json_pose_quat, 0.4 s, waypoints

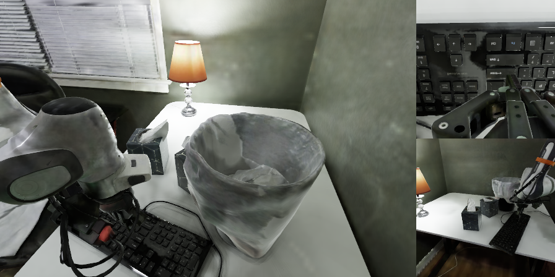R 403 -125 53, 10 -2 -100, 9 100 -1, 0. Camera 173 -432 522, 78 33 -53, 39 -92 -1
{"arm": {"position": [0.403, -0.125, 0.053], "rotation": [0.048, 0.043, 0.998, -0.007], "gripper": 0.000}}

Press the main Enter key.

{"arm": {"position": [0.406, -0.133, 0.035], "rotation": [0.033, 0.042, 0.999, 0.000]}}
